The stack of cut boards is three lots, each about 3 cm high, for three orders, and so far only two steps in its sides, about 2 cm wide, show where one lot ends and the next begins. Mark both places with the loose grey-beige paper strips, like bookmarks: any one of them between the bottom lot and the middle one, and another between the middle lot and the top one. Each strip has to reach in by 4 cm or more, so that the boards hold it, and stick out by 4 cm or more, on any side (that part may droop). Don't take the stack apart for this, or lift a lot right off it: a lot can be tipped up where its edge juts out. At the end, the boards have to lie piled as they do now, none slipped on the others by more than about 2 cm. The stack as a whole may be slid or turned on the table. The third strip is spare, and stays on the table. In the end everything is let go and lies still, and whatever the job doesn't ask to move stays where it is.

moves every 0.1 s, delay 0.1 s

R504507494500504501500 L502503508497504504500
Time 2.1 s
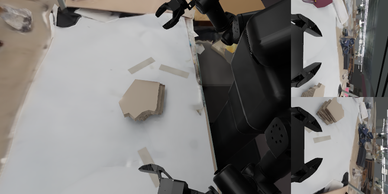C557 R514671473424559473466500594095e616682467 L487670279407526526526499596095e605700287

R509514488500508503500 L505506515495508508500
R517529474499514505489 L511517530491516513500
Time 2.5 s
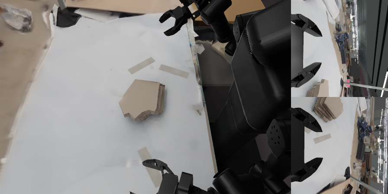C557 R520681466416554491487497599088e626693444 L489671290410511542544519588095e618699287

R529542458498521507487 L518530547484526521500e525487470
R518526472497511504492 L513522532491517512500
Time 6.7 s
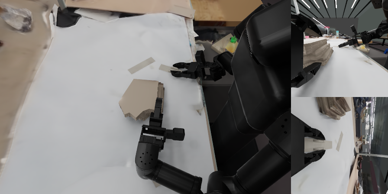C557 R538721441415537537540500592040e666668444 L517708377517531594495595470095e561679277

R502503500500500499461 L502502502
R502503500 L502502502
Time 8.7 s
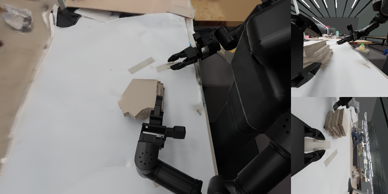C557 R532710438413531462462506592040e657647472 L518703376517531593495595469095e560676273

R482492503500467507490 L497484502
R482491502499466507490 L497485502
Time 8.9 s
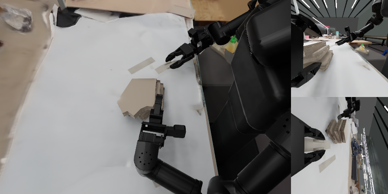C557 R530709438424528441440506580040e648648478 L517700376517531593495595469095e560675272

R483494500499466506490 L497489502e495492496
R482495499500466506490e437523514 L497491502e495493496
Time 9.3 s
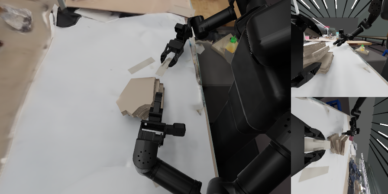C557 R526710437459523412410504543040e624656484 L517698377517531593495595469095e558673271

R484500487499487505490 L499496501
R488500488500496504490 L499496501
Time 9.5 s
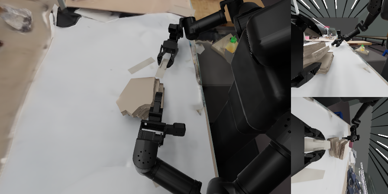C557 R522710435468522408406502533040e618661483 L517698377517531593495595469095e558673271

R497499491 L499497501
R497495496 L499497501
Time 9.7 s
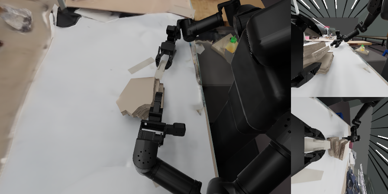C557 R522712434469522408405502532040e616663482 L517698377517531593495595469095e558673271

R498495497 L499497501
R498495497 L499497501
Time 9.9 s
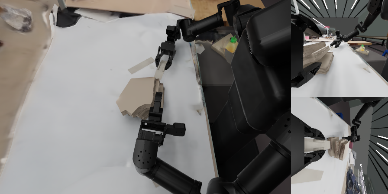C557 R522712434469522408405502532040e616663482 L517697377517531593495595469095e558673271

R499495497 L499498500
R499495497
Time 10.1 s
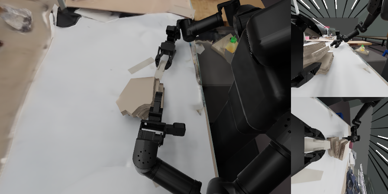C557 R522711434469522407405501532040e616663482 L517697377517531594495595470095e558673271

R499496498
R499498499
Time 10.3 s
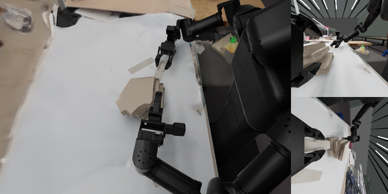C557 R522711433469521407405501532040e616663482 L517697377517531594495595470095e558673271

R499498500
hold
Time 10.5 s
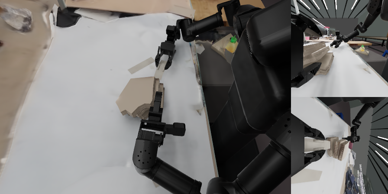C557 R521710433469521407405500532040e616663482 L517697377517531594495595470095e558673271

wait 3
R499500496
R497501492501501499490
R495503485503501498490
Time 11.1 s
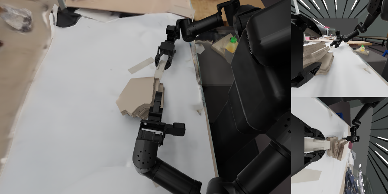C557 R520710432468521408405500533040e616663482 L517697377517531594495595470095e558673271

R495505480504500498490
R494504478506499498490
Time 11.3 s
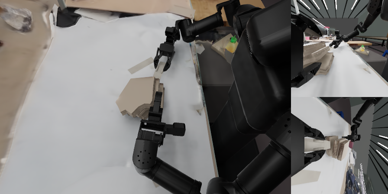C557 R519711428468524409406500533040e615662483 L517697377517531594495595470095e558673271

R494504478507499498490
R494502478507499498490
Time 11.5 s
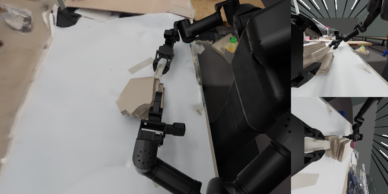C557 R517712424468529410406500533040e614661484 L517697377517531594495595470095e558673271

R495503477507499497490
R495502478507499498490 L501502500
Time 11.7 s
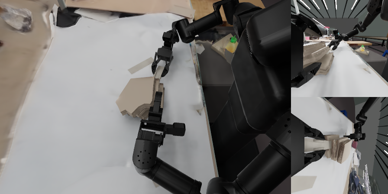C557 R516713419469534411406500533040e613660484 L517697377517531594495595470095e558673271

R495502480506499498490e494500500 L501504500
R497502486504499498490e496502499 L502508500
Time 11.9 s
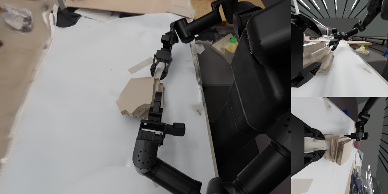C557 R514713415470538413405500533040e612659485 L517698377517531594494595470095e558673271

R498501491503500499490 L503511499
R499501496 L503512499e501500499
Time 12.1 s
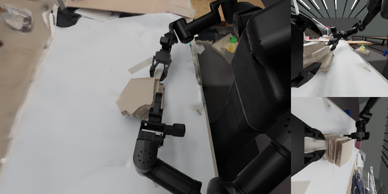C557 R514713413470540413406500533040e611659485 L517700377517531594494595470095e559674271

R501501499 L503512500e500500499
R501502501 L503514499
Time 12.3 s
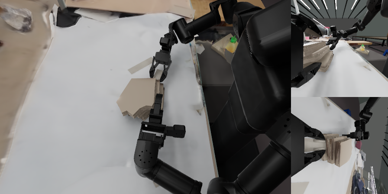C557 R514713412470540413406500533040e611659485 L517702377517531594494595470095e559674271

R501502501 L502514499
R501502501 L502512499
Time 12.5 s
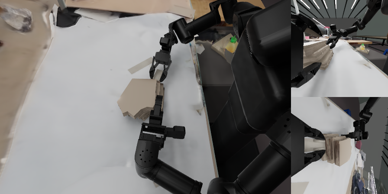C557 R514713412470540413406500533040e611659485 L517705376517531594494595470095e559674271

R501502501 L502509499
L502507499
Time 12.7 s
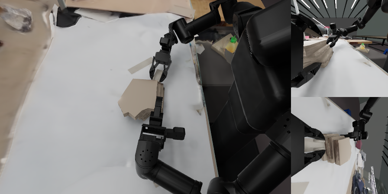C557 R514713412470541414406500533040e611659485 L518706376517530594494595470095e559675272

L503508499
L503508499
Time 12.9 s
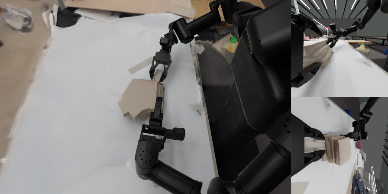C557 R514713412470541414406500533040e611659485 L518706376517529594494596471095e560675272

L502508499
L502508499
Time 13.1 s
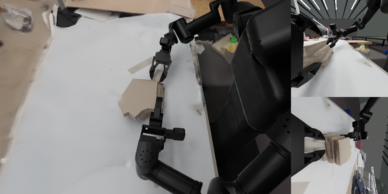C557 R514713413470541414406500533040e611659485 L518706376517529594494596471095e560675272

L503508499
L503508499
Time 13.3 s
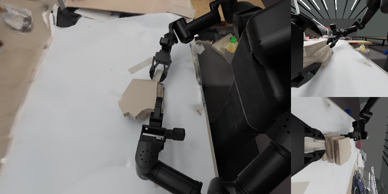C557 R514713413470541414406500533040e611659485 L518706376517529594495596472095e560675272

L502508499
L502507499
L502507499
L502507499
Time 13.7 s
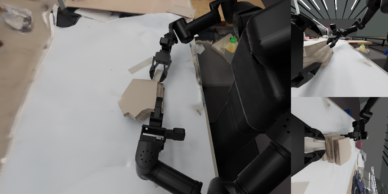C557 R514713413470541414406500533040e611659485 L518707376517530594494595470095e560675272

L502504500
L501502500
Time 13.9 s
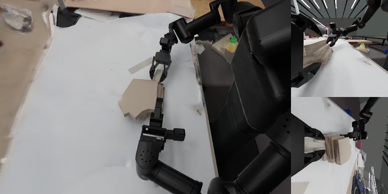C557 R514713413470541414406500533040e611659485 L518707376517530594495595470095e560675272

hold
hold
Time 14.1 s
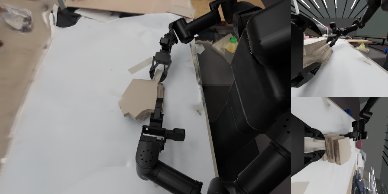C557 R514713413470541414406500533040e611659485 L518708376517531594495595470095e560675272

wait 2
R500501500500500500523 L499500494
R500501500500500500523 L498500488
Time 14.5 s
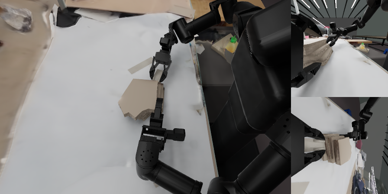C557 R514713413470541414406500533041e611659485 L518708375517530594495595470095e560675271

R500500500500500500520 L493497477
R498498500499500500509 L489492471500498501500
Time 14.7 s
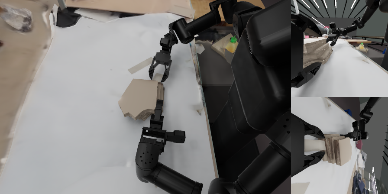C557 R514714412471541414405500532060e611659485 L518708371518530594495595470095e560674270

R498498500 L485483477500495501500
R498498500 L487474486500493500500
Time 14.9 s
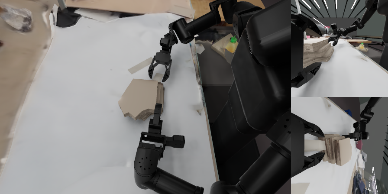C557 R514713413471541414405500532062e611659485 L515705366515531594496595470095e561672267

R502495506 L491479493500495501500e505490482
R504491513 L495488495500497501500e503492487
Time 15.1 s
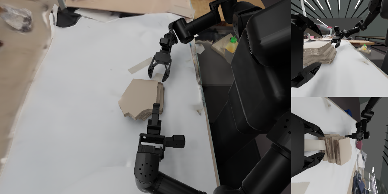C557 R514713413470540413406501533062e611658485 L513700365510530595497595470095e562671264

R503488530501503500500 L499494498
R500485543501507500500 L500498499
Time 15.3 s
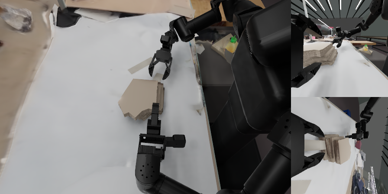C557 R515710418469540414406501534062e613654487 L512699364509530595497595470095e562670262

R479496550502519500500
R459507552502530499500
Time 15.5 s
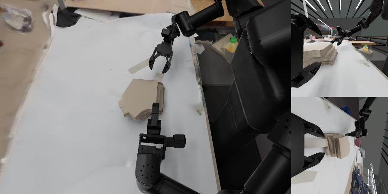C557 R511708429458541419411500546062e615650488 L512699364509530595497595470095e562669262

R457509547501532499500e514517492
R459507543500529499500e510522490
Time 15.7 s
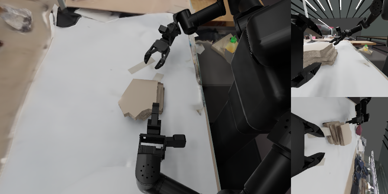C557 R502711439440543432425500566062e617652487 L512699364509530595497595470095e562669262

R470502528500520500500
R480498517500512501500
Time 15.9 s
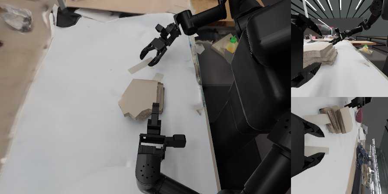C557 R495712446430543443437500578062e619655486 L512699364509531595497595470095e562669262

R492499506499505501500
R498500500
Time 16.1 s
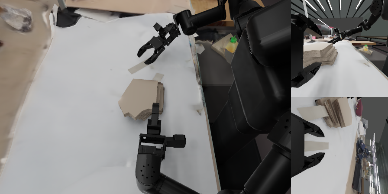C557 R493712448427542446440500580062e618656485 L512699364509531595497595470095e562669262

hold
hold
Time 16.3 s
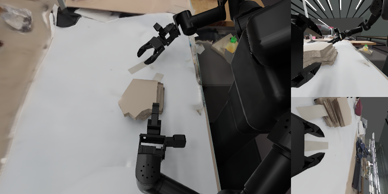C557 R493712448427542446440500580062e619657485 L512699364509531595497595470095e562669262

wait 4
R499503500 L500500502
R499507501 L500500504
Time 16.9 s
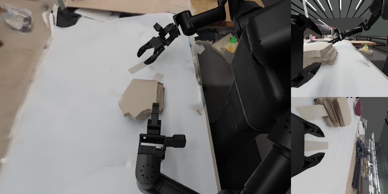C557 R493712448427542446440500580062e618657485 L512699364509531595497595470095e562669262

R499514501 L501501509
R499519501 L502501513
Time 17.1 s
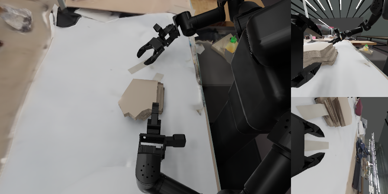C557 R492714448427542446440500580062e618659484 L512699365509531595497595469095e562670262

R499520501 L503501514
R498518501500501499500 L503502514
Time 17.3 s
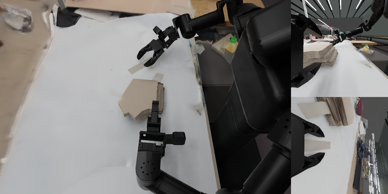C557 R492719448427542446440500580062e617661483 L512699368509531595497595469095e562670263

R498512501 L503502513
R499508501 L503502512
